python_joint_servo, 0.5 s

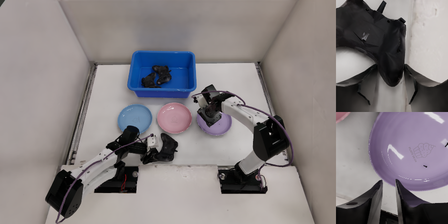R joints 29 93 66 -51 -3 -12, 258 -160 79, 15 14 -98, 64 -77 -1, 20. L joints -30 44 8 -11 49 26, 90 114 37, 1 -88 -48, -97 -12 21, 45. Camera -175 39 967, 49 2 -87, 3 -100 -1
right.servo_j([0.498, 1.621, 1.155, -0.891, -0.044, -0.201])
right.gripper.move(0.020)
left.servo_j([-0.530, 0.773, 0.140, -0.200, 0.853, 0.454])
left.gripper.move(0.045)

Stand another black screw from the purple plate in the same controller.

right.servo_j([0.287, 2.144, 1.723, -1.187, 0.021, -0.314])
right.gripper.move(0.022)
left.servo_j([-0.529, 0.773, 0.142, -0.202, 0.853, 0.455])
left.gripper.move(0.042)
